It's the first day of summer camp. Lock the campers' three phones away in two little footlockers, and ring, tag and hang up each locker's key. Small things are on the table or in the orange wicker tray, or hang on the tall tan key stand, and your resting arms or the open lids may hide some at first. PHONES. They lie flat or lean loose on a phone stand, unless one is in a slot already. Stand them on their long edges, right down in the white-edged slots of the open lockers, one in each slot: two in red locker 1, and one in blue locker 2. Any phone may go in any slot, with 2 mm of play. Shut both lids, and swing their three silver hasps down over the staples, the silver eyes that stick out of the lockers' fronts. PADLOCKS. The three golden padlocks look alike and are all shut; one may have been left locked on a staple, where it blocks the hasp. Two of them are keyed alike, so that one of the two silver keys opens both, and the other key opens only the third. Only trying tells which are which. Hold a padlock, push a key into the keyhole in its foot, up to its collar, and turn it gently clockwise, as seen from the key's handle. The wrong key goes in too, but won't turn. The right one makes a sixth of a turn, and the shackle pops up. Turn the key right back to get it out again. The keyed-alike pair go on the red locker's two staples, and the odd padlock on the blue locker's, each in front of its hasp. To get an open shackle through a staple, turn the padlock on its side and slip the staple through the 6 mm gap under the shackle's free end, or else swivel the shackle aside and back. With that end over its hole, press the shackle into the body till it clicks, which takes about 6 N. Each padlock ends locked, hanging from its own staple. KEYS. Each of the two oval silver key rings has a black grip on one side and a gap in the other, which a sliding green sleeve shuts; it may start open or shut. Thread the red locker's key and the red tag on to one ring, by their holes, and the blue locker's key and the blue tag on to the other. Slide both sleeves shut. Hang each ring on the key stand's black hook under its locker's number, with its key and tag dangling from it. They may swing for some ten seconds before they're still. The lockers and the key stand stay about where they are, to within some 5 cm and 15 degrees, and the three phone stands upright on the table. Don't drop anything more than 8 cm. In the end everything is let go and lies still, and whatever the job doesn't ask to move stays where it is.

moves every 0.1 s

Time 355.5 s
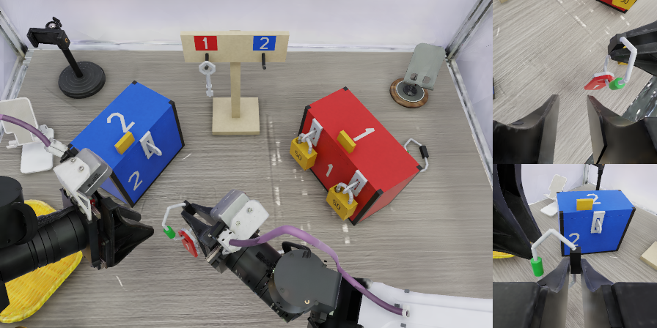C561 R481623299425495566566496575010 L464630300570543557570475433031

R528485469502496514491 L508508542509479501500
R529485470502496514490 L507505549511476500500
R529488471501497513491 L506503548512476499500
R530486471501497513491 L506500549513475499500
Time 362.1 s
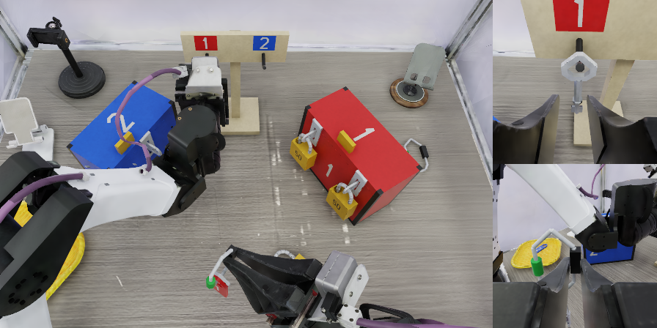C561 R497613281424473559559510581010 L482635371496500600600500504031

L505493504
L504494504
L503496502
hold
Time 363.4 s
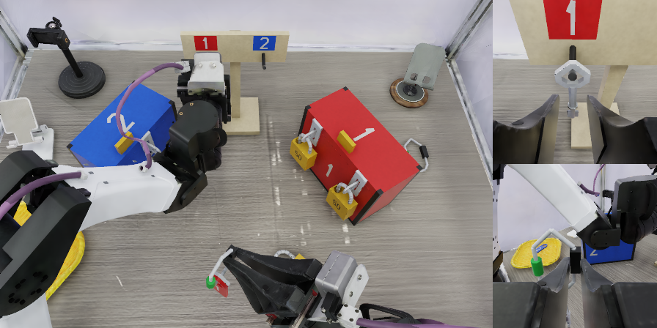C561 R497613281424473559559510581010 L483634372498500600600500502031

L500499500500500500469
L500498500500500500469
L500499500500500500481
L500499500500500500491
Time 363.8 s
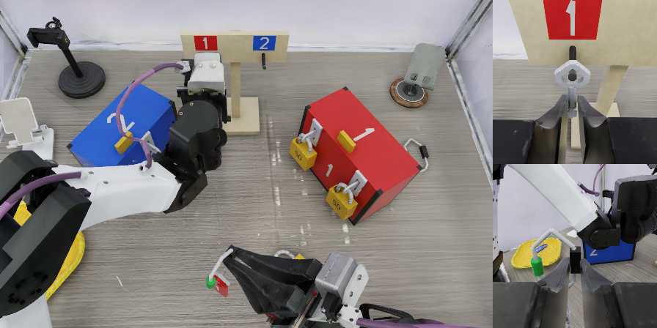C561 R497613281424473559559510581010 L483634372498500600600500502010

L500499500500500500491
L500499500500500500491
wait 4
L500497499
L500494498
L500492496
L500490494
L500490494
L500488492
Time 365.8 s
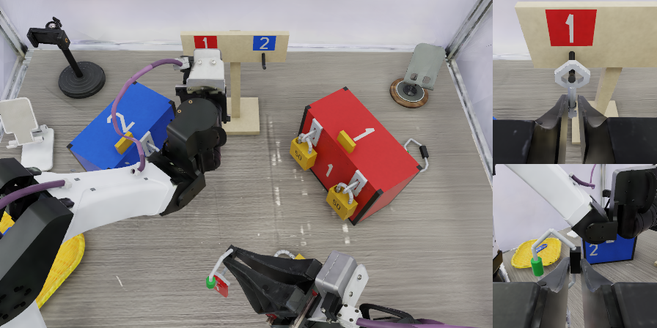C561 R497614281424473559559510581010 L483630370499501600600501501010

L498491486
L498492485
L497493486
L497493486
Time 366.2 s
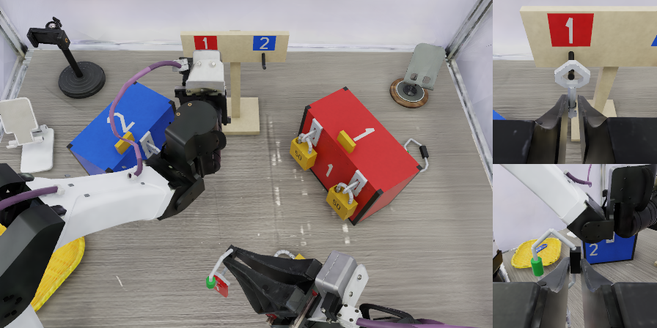C561 R497614281424473559559510581010 L483628368499501600600501501010

L497494487
L497496488
L498498489
L498501491
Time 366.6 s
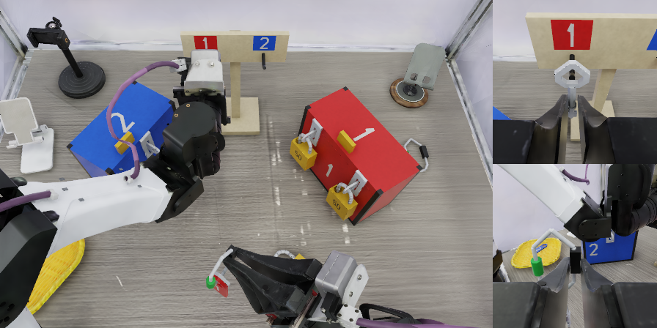C561 R497614281424473559559510581010 L483626366499500600600500501010

L498502492
L498502492
L498502492
L498501493
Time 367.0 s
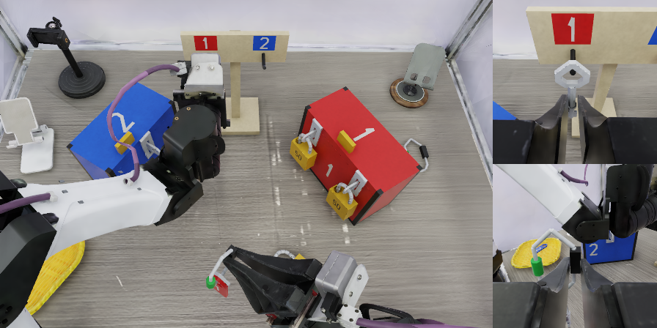C561 R497614281424473559559510581010 L483627365498500600600500502010

L498499496
L498498499
hold
hold
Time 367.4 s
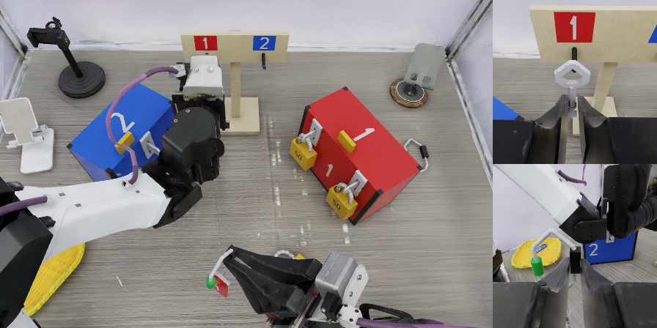C561 R497614281424473559559510581010 L483627364498500600600500502010

hold
R499501508500503500491 L500499495
R499502515500505500491 L501500490
R497503530500511499491 L495496484501499499491
R498497541501515502491 L491490482
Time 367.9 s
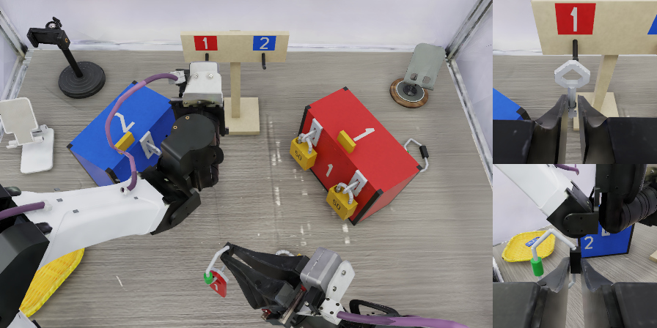C561 R496619285425479562563506578010 L482628361498501600600501502010

R498489540502515504491 L488487484503498498491
R497481542503516507491 L478481491504497497491
R498476544504517508491 L471479496504496497491
R498477546505518508491 L466479499504496498491
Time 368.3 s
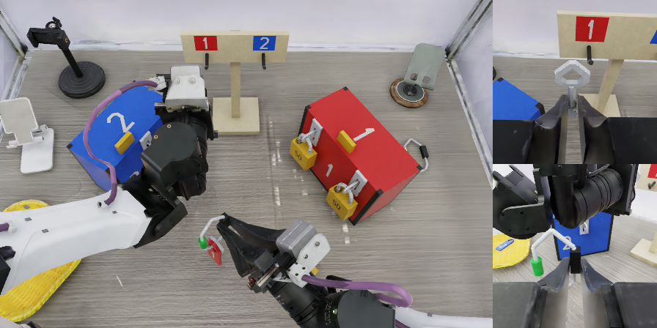C561 R494622297434482573573504568010 L476622357496497600600497504010

R499480547505519506491 L461476503505496498491
R500480545505518506491 L459477505504496499491
R501480546505519506491 L461479506504497500491
R502479535505515507491 L474486505
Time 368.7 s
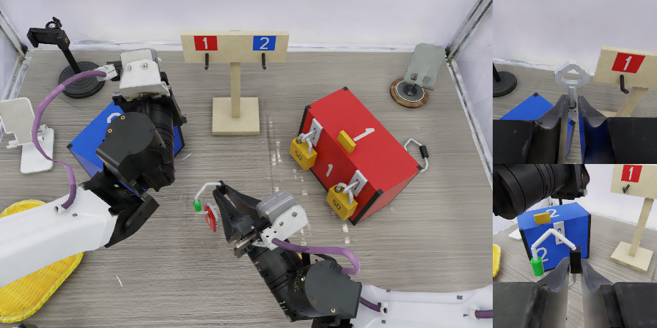C561 R492623310446481582584503555010 L463613357488491599599492512010

R502482537505516506491 L475488504502500501491
R502483540505517505491 L474489505501500502491
R501484546505518504491 L470488505501500502491
R501486549505520503491 L473488505501500502491
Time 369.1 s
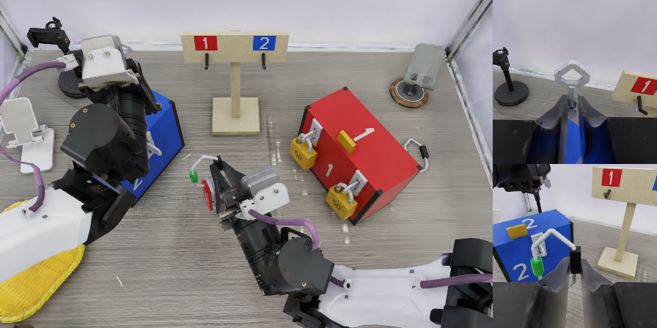C561 R490624321459480589591502542010 L453606358483486598598489515010

R502487549504520503491 L482494504
R502487547504520503491 L490501505498502503491
R503488548504520502491 L496508505496503503491
R504489549504521502490 L500511505495502503491
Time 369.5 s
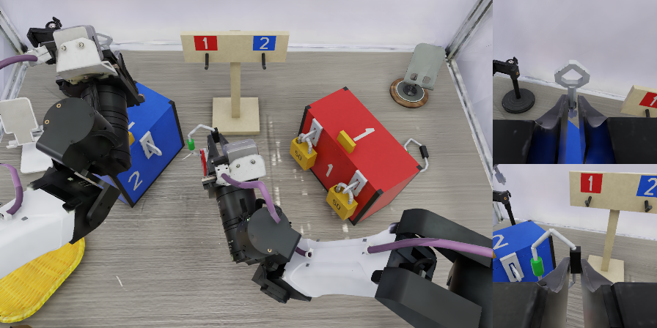C561 R488624335475478594597500526010 L448602358482484597598488516010

R504491546504520501491 L502511504496503503491
R504492545504518501491 L502510504496502503491
R505492540503516500491 L502509504496502503491
R505491537503514501491 L502509504497502502491
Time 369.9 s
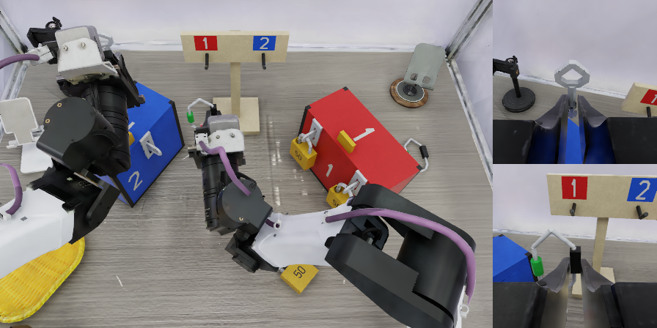C561 R488626347490477597600499510010 L448603358483485597598489515010

R506490528503511501491 L501508504497502502491
R505491523502508501491 L501506503
R505493520502505500491 L501505503
R504492520502504500491 L501503502
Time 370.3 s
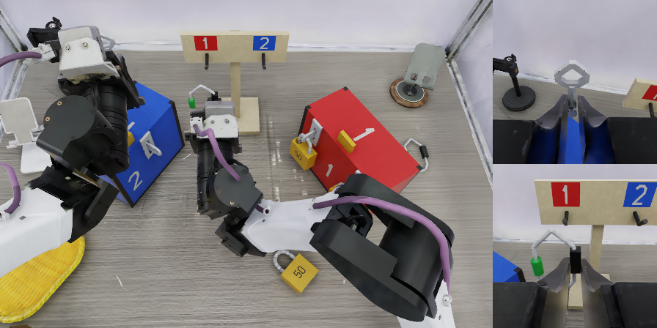C561 R488625353497476597600500503010 L449604358485487598599491514010

R504493519502503500491 L501502502
R502495518 L500501501
R500495515 L500501501
R499495514
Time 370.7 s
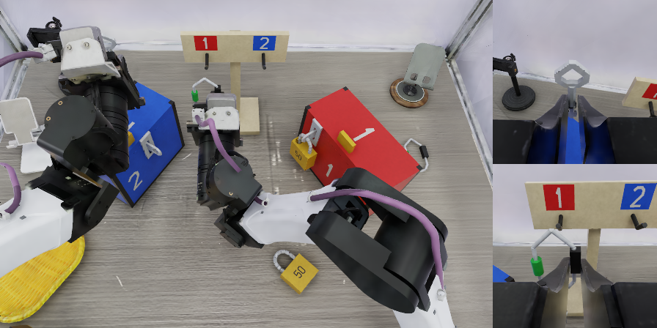C561 R489626357500475597600500501010 L449605358486487598599491513010

R499494514
R499493514
R498493513
R498493510
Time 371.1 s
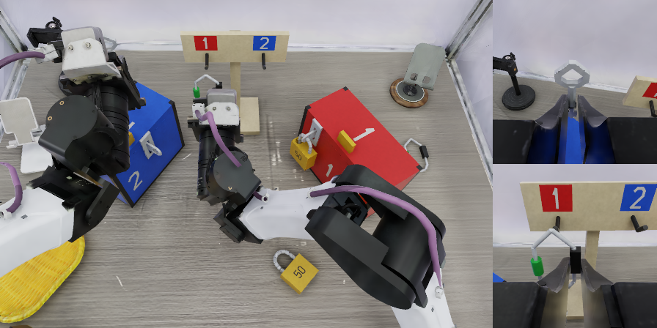C561 R489626359500476597600500499010 L449605359486487598599491513010

R497493508
R497493507
R497493507
R497493507
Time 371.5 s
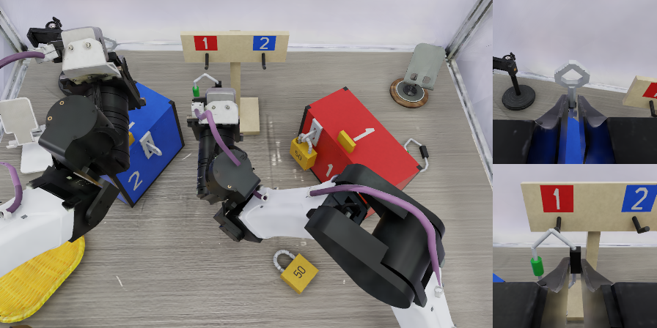C561 R489626359500476597600500500010 L449605359486487598599491513010

R498494506
R499496504
R499498502
hold
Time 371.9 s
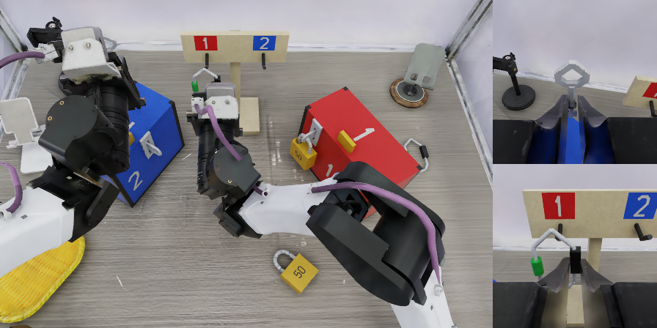C561 R489624361499474597600500501010 L449605359486487598599491513010

hold
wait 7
R501501505
R501501511
R501501511
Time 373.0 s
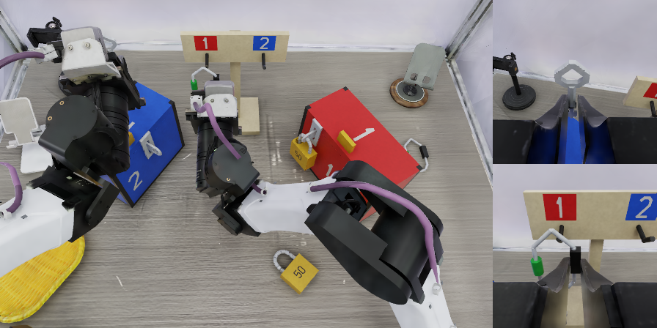C561 R488624362499474597600500501010 L449605359485487598599491514010

R501502513
R501502512
R499502511
R499501508
